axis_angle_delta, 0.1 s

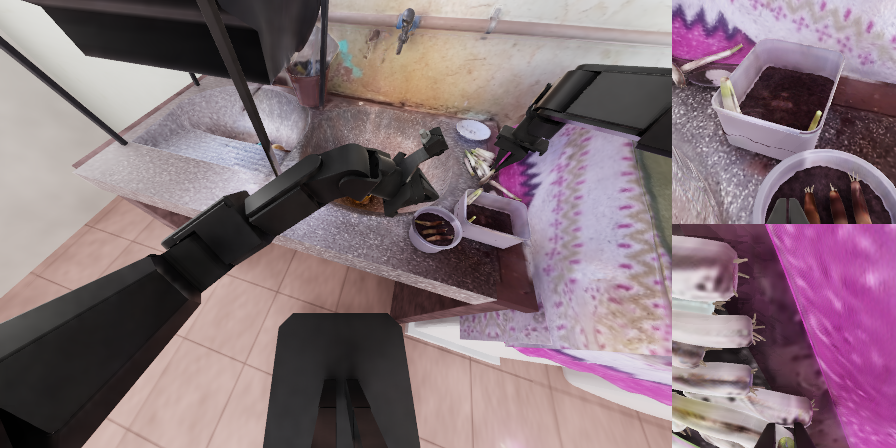R 614 -421 24, -10 8 -99, -65 -76 0, 8. L 441 -158 115, -2 -93 -38, -100 2 0, 1. Base. Camera 217 26 398, 50 0 -87, 0 -100 0

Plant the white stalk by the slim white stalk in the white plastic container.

right position: -0.2 0.1 0.3; rotation: 0.52 0.82 -0.24 0.6; gripper: 0.7
left position: 0.0 0.0 0.0; rotation: 0.98 -0.15 -0.09 0.1
base: 0.0 0.0 0.0
